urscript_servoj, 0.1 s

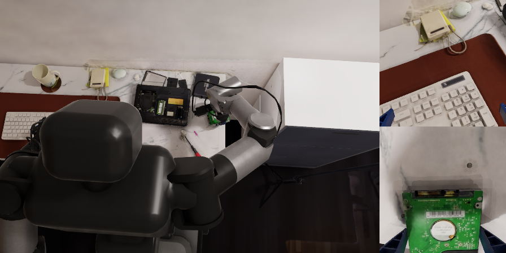R joints -46 -53 64 -72 113 -61 14, 372 -312 22, 0 0 -100, 96 29 0, 70. L joints 45 14 21 -129 -107 -43 -30, 243 325 168, 79 -20 -58, -28 -96 -5, 102. Camera -47 -203 1247, 28 2 -96, 6 -100 0
servoj([-0.8109, -0.9205, 1.1114, -1.2541, 1.9699, -1.0612, 0.2441]) # right
rq_move(82) # right
servoj([0.7883, 0.2519, 0.3651, -2.2469, -1.8690, -0.7449, -0.5238]) # left
rq_move(0) # left

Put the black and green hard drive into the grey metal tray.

servoj([-0.8087, -0.9148, 1.1120, -1.2457, 1.9710, -1.0538, 0.2401]) # right
rq_move(112) # right
